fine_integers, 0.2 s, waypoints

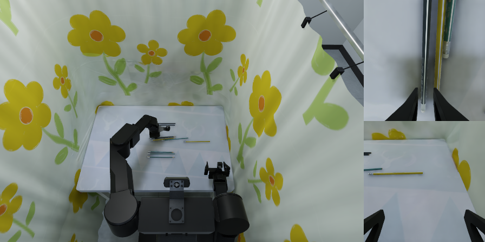R 330 -227 104, 94 0 -35, 0 -100 -1, 99. L 556 162 27, -2 -1 -100, -99 -12 2, 18. Camera -105 -10 1269, 54 -1 -84, 0 -100 1
33023,-22680,10375,-25765,129,-17786,9891,55588,16153,2734,23359,-20753,-82,1804

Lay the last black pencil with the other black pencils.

33029,-22673,10365,-25754,146,-17774,9885,55886,16336,2342,23302,-21105,18,1816
